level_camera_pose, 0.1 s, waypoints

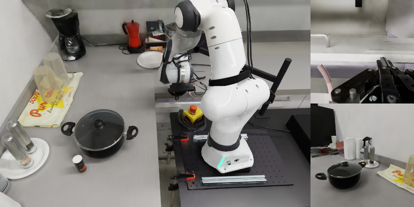R 137 926 1002, 0 100 0, -100 0 -5, 0. Camera 929, 0 70 72, 100 0 0
R534731500500600500400500495000

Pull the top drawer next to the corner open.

R533734505500600502400500496000
